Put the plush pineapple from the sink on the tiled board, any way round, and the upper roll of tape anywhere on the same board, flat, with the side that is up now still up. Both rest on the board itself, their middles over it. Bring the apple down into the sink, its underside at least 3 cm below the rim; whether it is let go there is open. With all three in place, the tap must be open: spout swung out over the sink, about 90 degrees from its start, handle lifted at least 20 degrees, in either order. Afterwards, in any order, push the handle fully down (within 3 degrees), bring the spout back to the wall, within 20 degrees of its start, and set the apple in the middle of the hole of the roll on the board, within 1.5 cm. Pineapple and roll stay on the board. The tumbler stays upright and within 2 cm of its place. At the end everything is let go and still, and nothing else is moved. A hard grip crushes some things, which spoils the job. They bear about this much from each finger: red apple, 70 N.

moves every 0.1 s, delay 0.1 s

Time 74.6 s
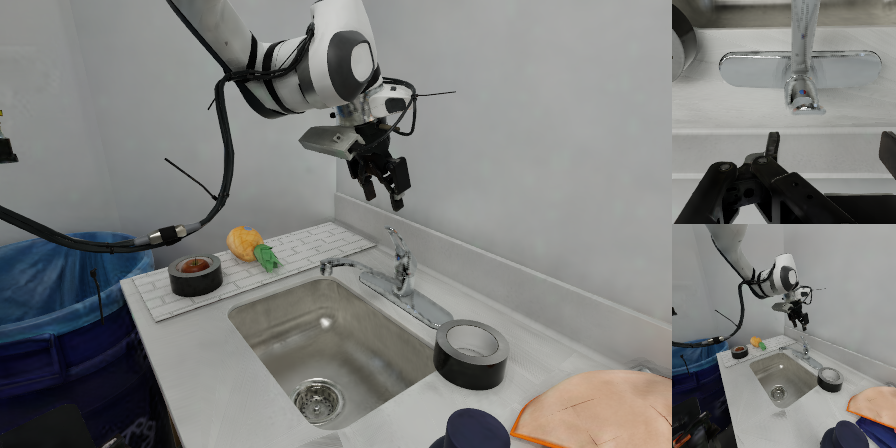C522 R530562423526595517443501582074e451464317

R520511510
R515510511
R514510510
R513509508
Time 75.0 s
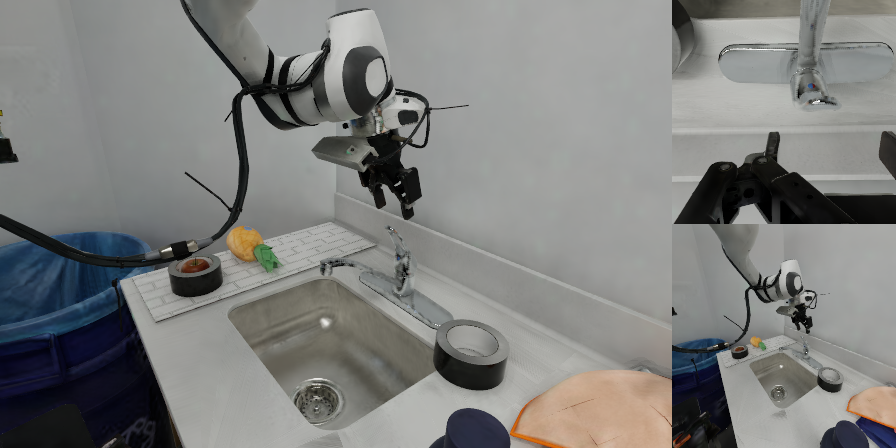C522 R534566424526595517443501582074e454467319

R513508507
R513507507
R512507507
R512507507
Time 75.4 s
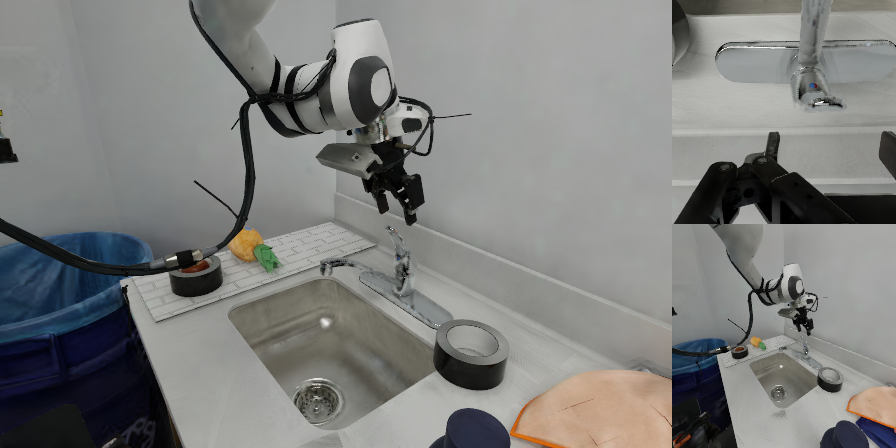C522 R536569425526595517443500582074e456469321

R511505506
R509503506
R508500505
R507499504
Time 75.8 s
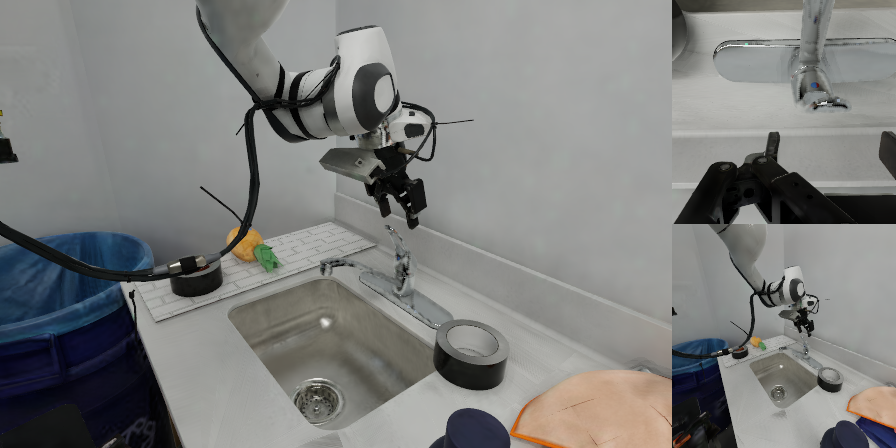C522 R537571426526595517443500582074e457470322

R507498504
R506498504
R505499503
R504500501
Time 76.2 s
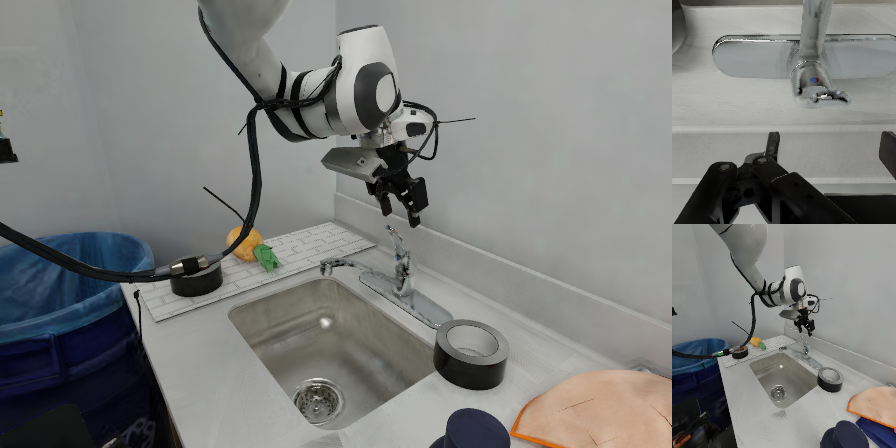C522 R538571427526595518442500581074e457471322

R502501500
hold
R499500498
R498499498
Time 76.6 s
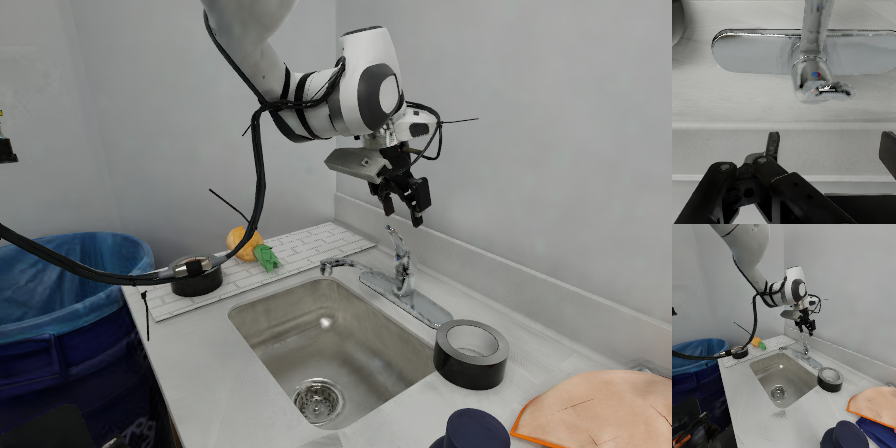C522 R539571428526595518441501581074e458472322

R498499499
R498499499
R498499499
R498499499
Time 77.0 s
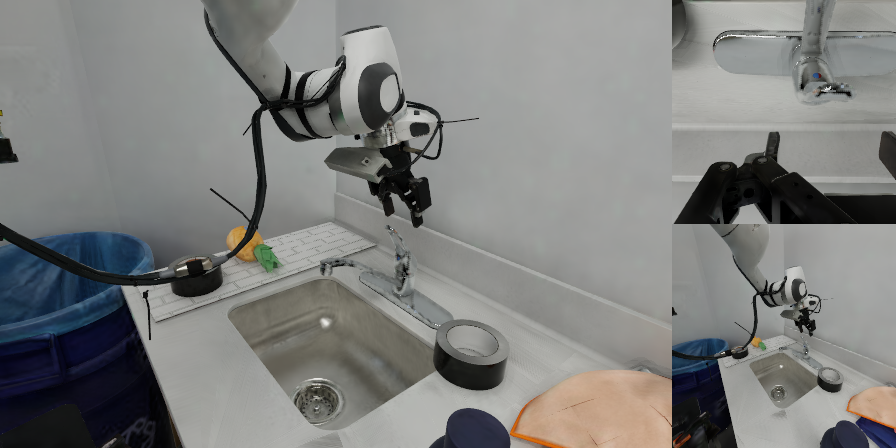C522 R539571427526595518441501581074e458472322

hold
hold
R499499499500500500460
R499499499500500500460
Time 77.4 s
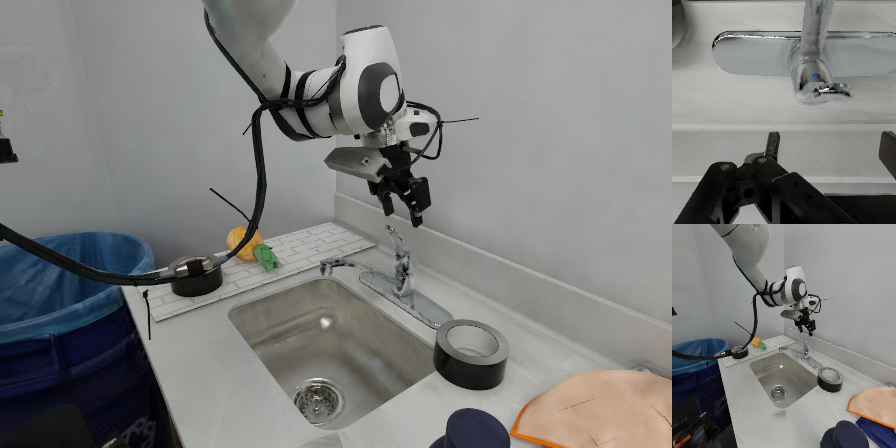C522 R539571427525595518441501581072e458472322

R499499499500500500460
R499499499500500500460
R499499499500500500460
R499499499500500500461
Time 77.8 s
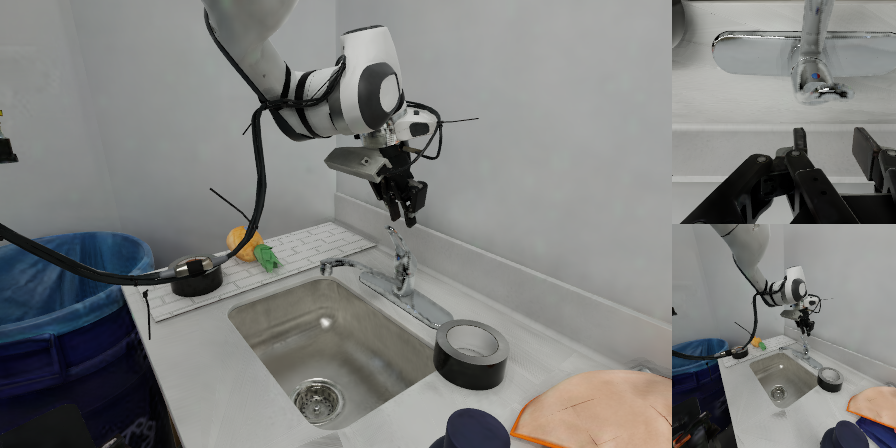C522 R539571427525595518441501581035e458472322

R491503492500500499471
R482507486500500499481
R474512481501500499491
R470516478
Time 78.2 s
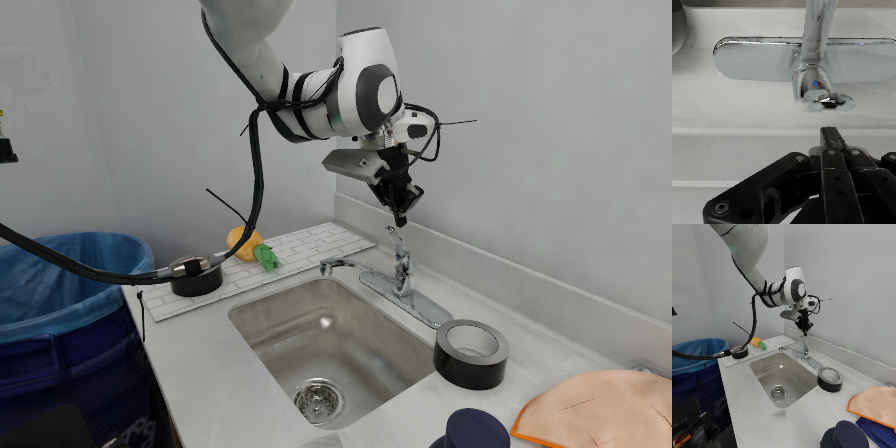C522 R537572426525595517440501580000e458471322

R471518478
R473519479
R476520481
R480519484
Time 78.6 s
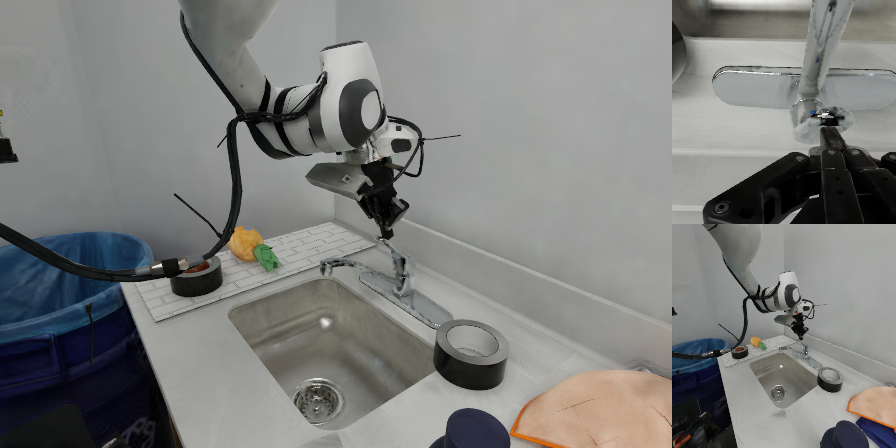C522 R530577421525595518440501580000e455468319

R486514488
R491508492
R495504494
R495504494
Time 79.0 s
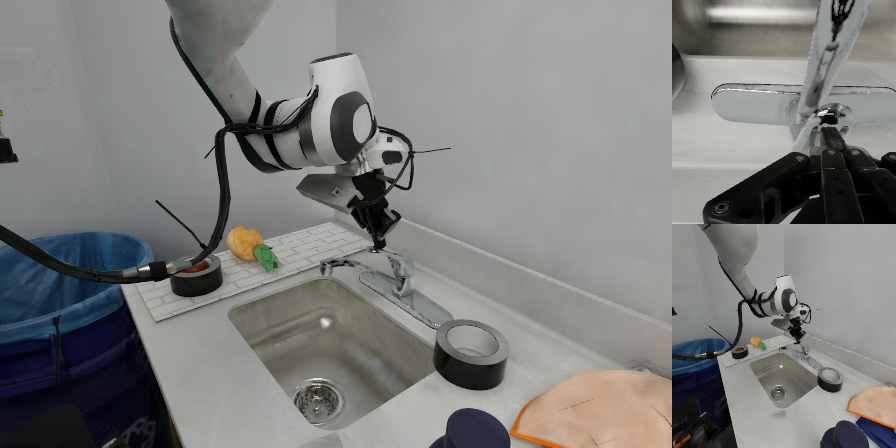C522 R527580419525595518439501580000e454466318

R495504494
R500494498
R504485501
R504485502
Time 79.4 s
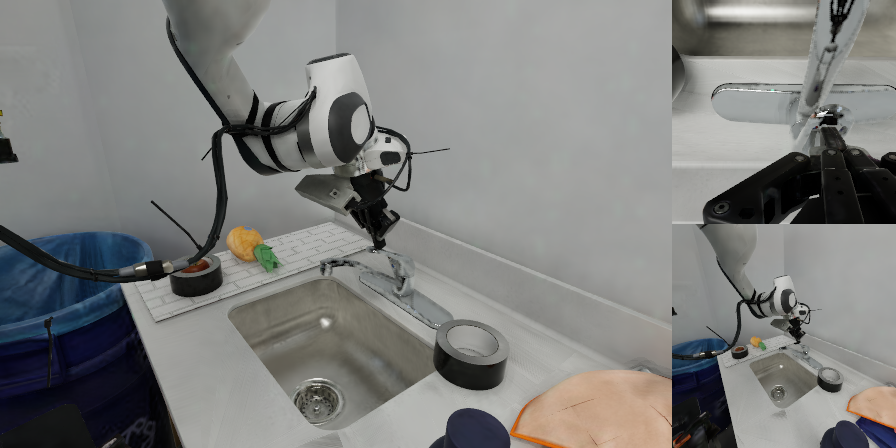C522 R526580419526595519440500580000e453466318

R505486503
R505489504
R504492504
R504494505
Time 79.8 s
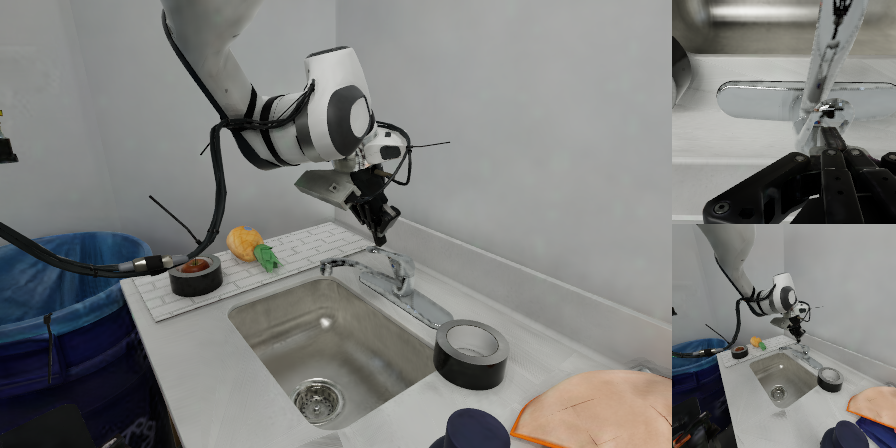C522 R527578418527595519441501581000e453465317

R504494505
R504494505
R503495505
R502497505
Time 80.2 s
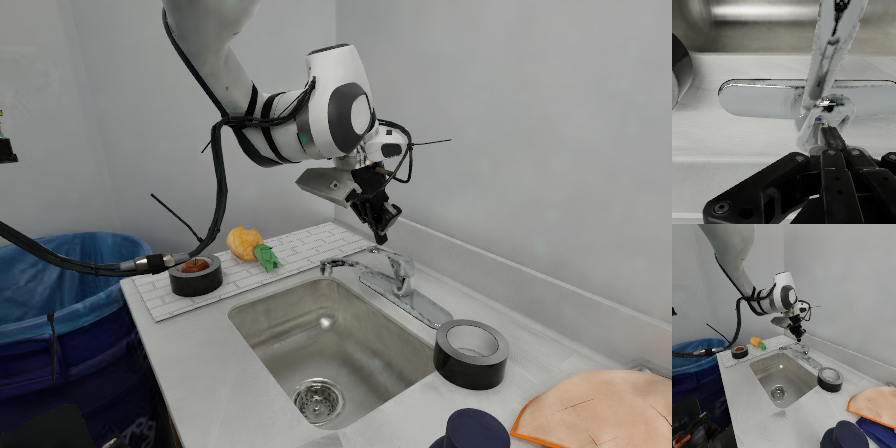C522 R527577418527595518441501581000e453465317

R500499504
R500501503
R500502502
R500503501
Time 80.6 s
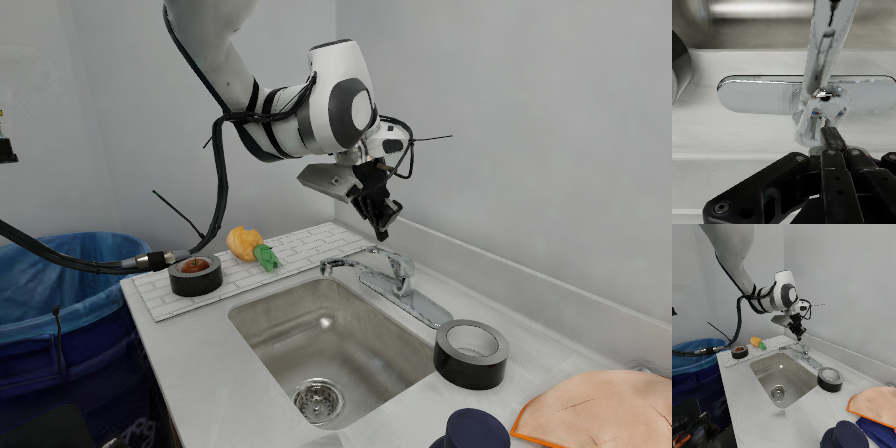C522 R527576419526595518441501581000e452465318

R500503501
R501503501
R501503501
R501502501
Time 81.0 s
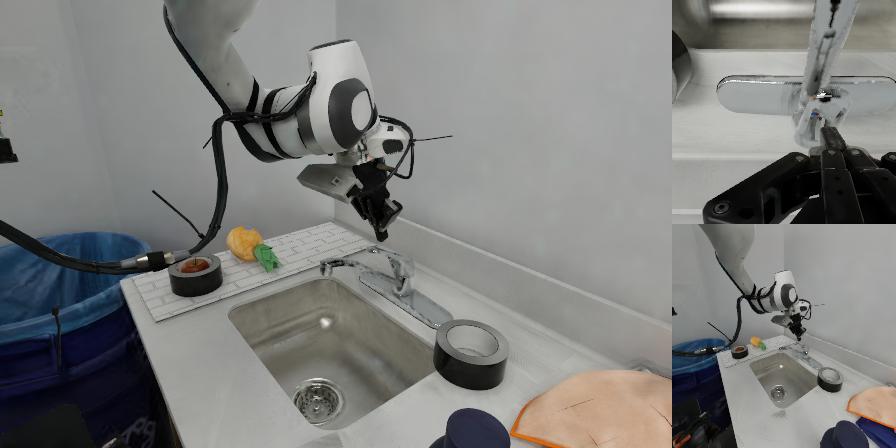C522 R527576419526595518441501581000e452465318

hold
hold
hold
hold
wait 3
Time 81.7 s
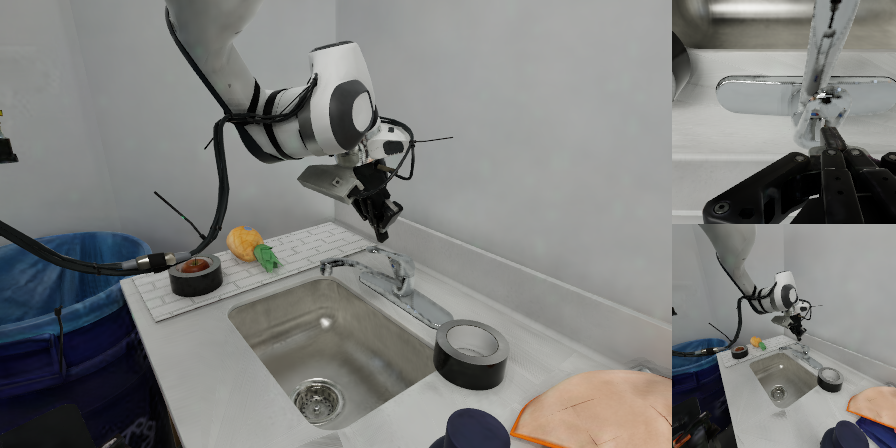C522 R528577419526595518441501581000e453465318

R500500500500500500540
R500500500500500500540
R489501493500500500540
R479502485500500500540
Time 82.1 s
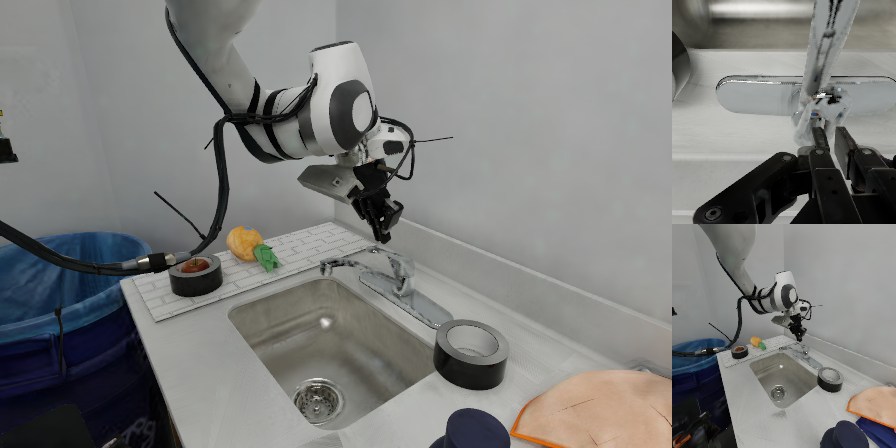C522 R528577419526595518441501581018e453465318

R469508478501500499532
R462510471502501497523
R459513467503501496513
R459515464503502494500
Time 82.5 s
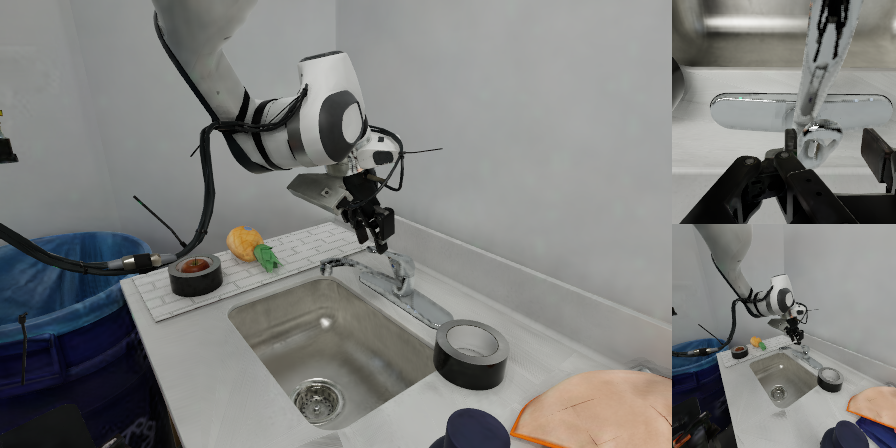C522 R522581417525595520440499580054e451464317

R458512463501503497500
R456510463499504501500
R459502481502510504500
R464495500505516504500
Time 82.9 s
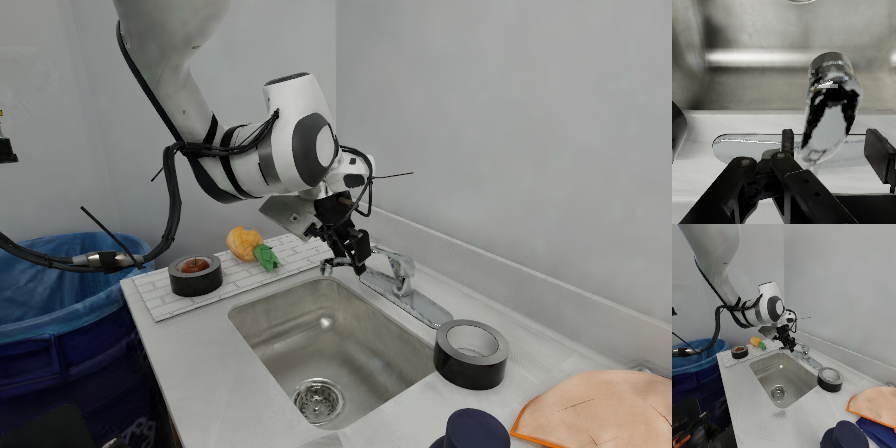C522 R511587410526595519442499581056e447461315

R469493518508522505500
R472493528510524505500
R477494535511526506500
R482496541511526506500
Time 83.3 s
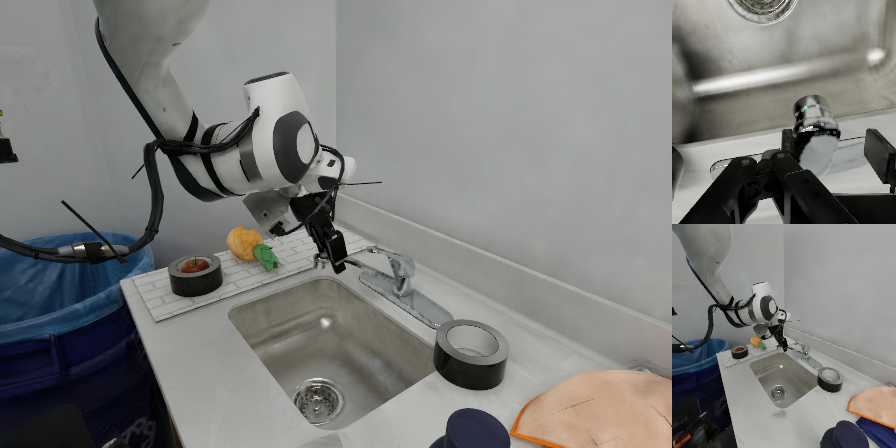C522 R503586414525595521458491590056e444460316

R489498545511526507500
R493500548511526507500
R498502549511527507500
R502503549510527508500
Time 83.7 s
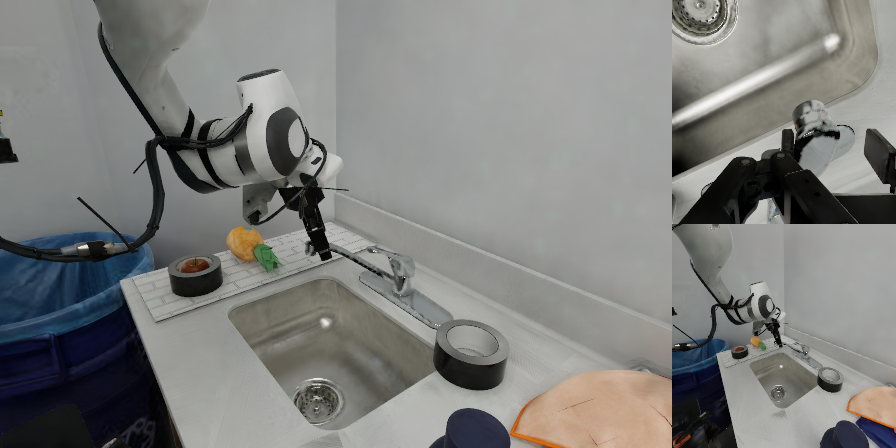C522 R499585426524594526482478596056e443463321

R506503549510527508500
R509503549510526509500
R514503548509526509500
R517503547509526509500
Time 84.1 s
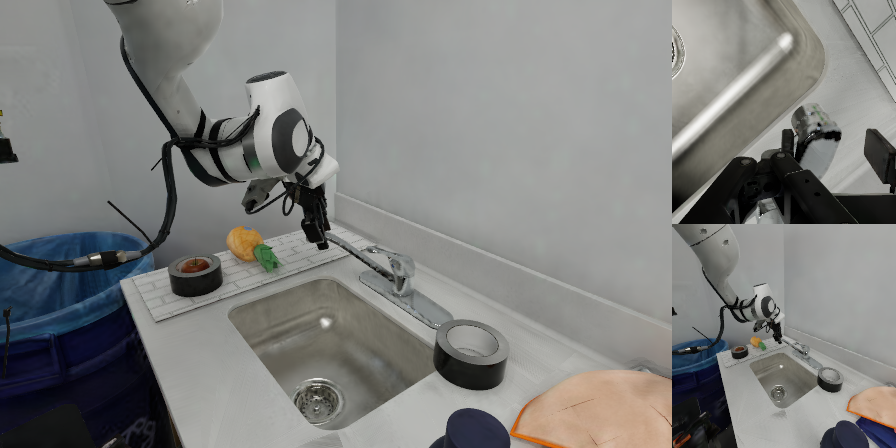C522 R499585439523593530508468594056e444468328

R521503546509526509500
R524502546509526509500
R528502544509526510500
R531502543509526510500
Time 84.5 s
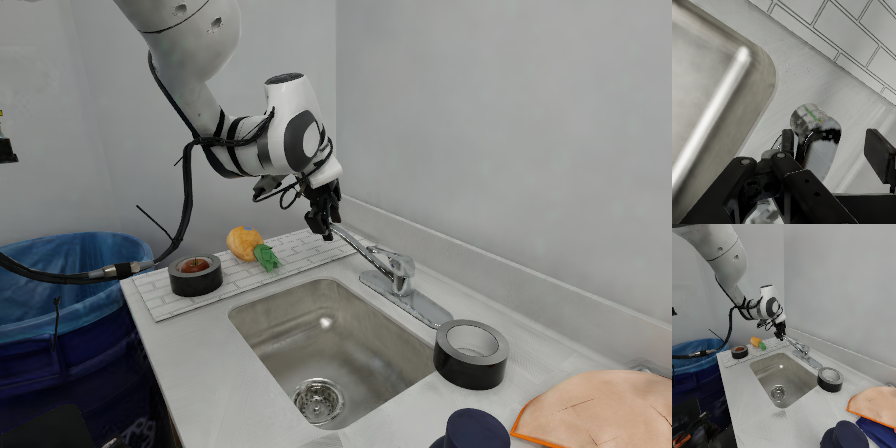C522 R504585451521592533534462586056e447475335

R535502541509525510500
R538502539508525509500
R541502536507522508500
R544501534506520507500
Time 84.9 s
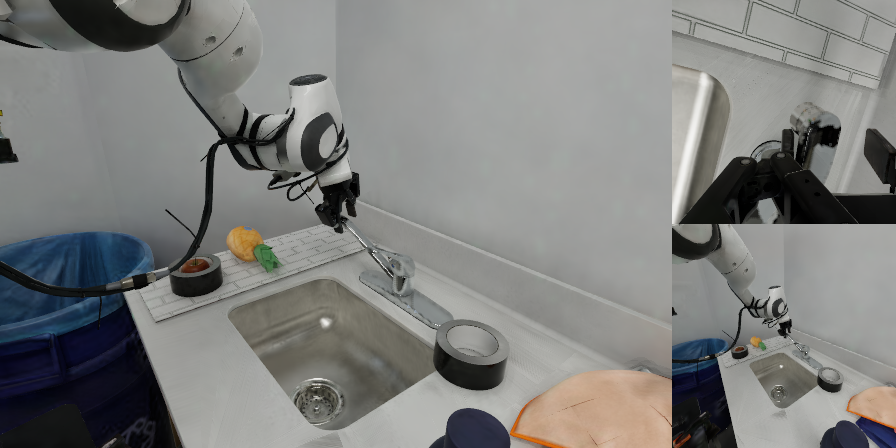C522 R512585462519591536557460572056e451484340

R527485517503513504500
R510469500502507501500
R492452481500500500500
R480438466500495499500
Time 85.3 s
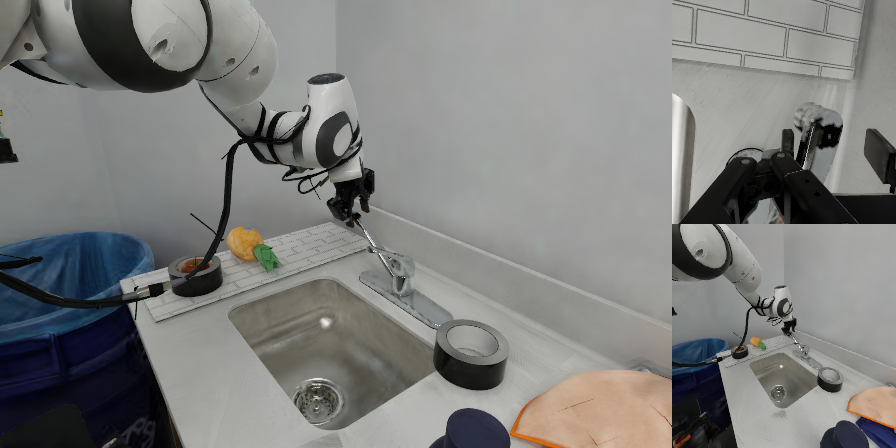C522 R519583467519591538565460564056e453490343

R471431451499489500500
R473448453498491500500
R469453445497488501500
R466459442497486501500
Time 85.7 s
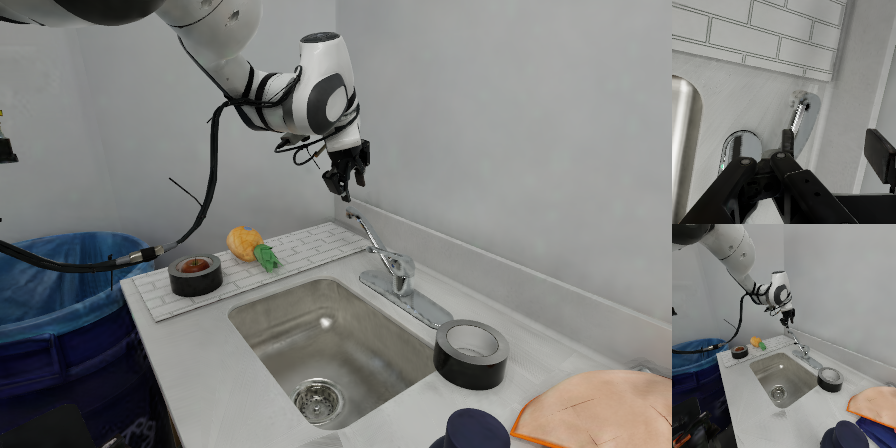C522 R515565462517589541559457569056e450477335

R463459440497484501500
R471469449497488501500
R479481460497493501500
R485493472497497501500
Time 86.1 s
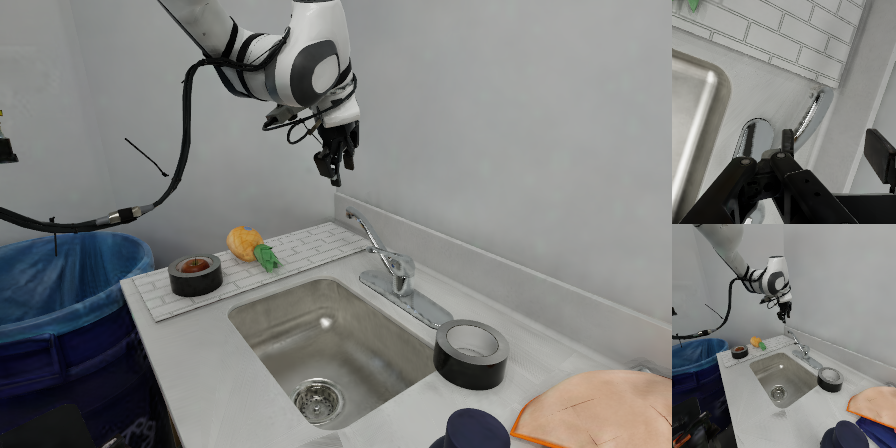C522 R509554452511590543549458576056e447466324

R489502480
R491504485
R493503486
R495499489
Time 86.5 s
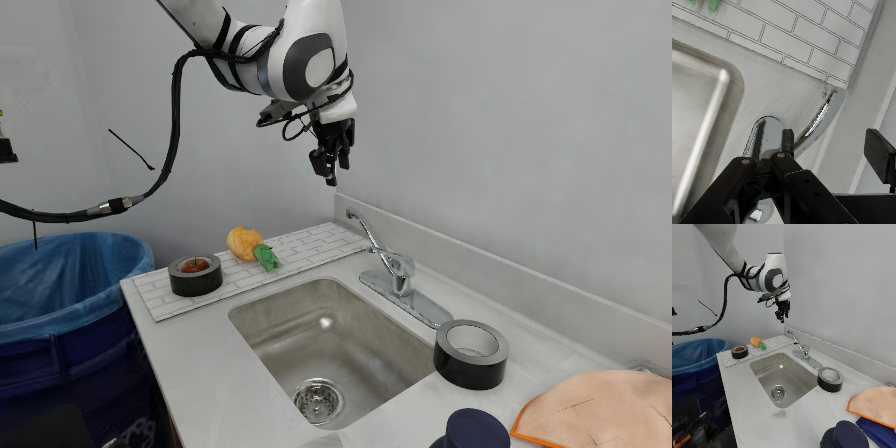C522 R506554448510590541547459578056e445463321

R497496492
R498496495
R499497498
hold
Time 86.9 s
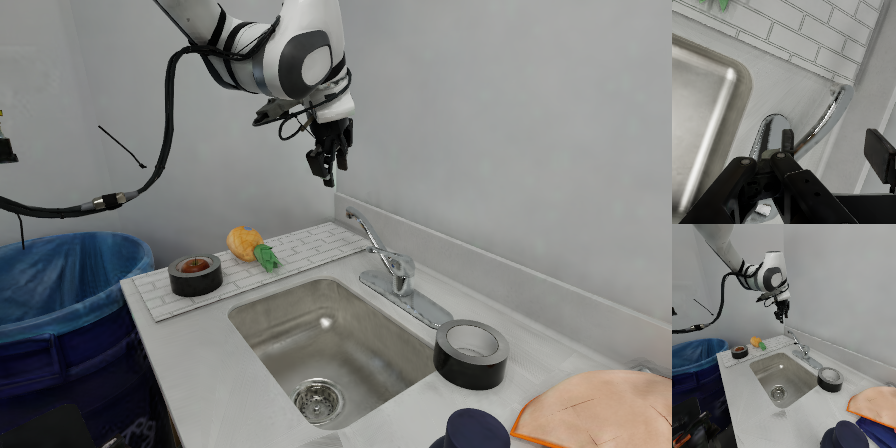C522 R505553446510591541548460578056e444462320

R501501501
R501502502
R501502502
R501501502
R501501502
R501501502
R501501502
R501501503
R501501503
R501501503
R502501503
R502501503
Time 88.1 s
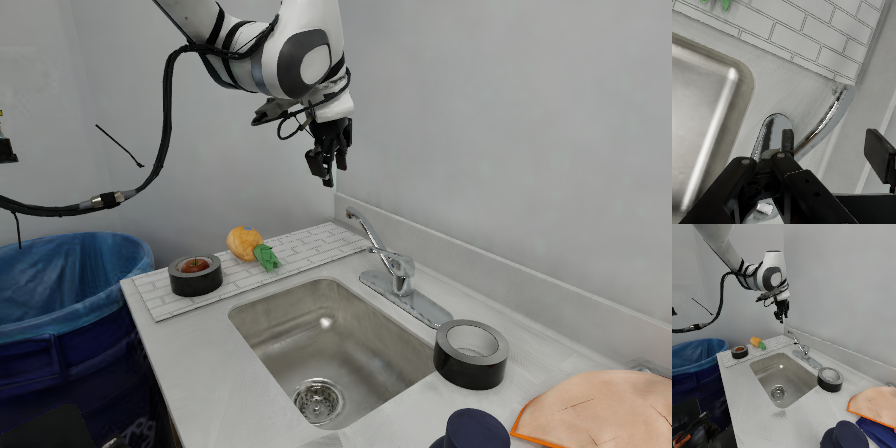C522 R505553445510591541548460578056e444462319

R502500503
R502499503
R501499502
hold
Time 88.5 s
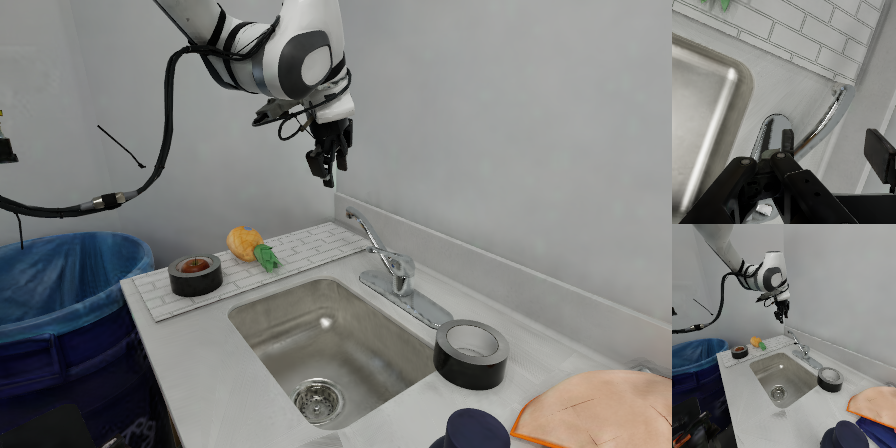C522 R505553446509591541548460578056e444462320

hold
hold
hold
hold
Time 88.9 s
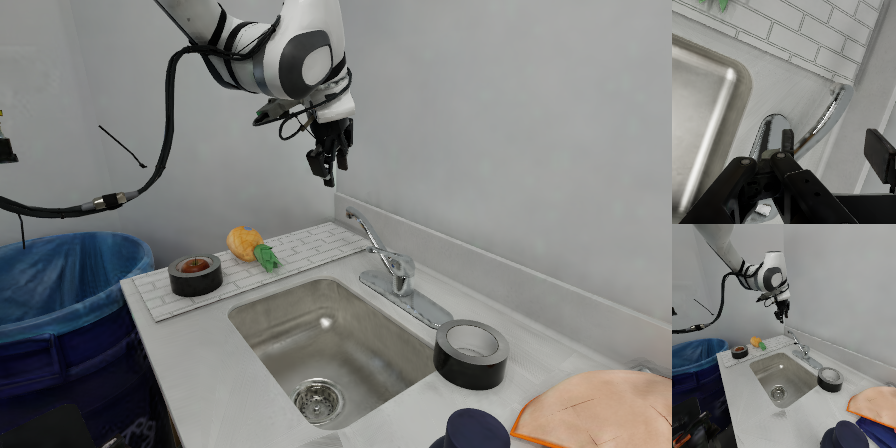C522 R505553446510591541548460578056e444462320

done
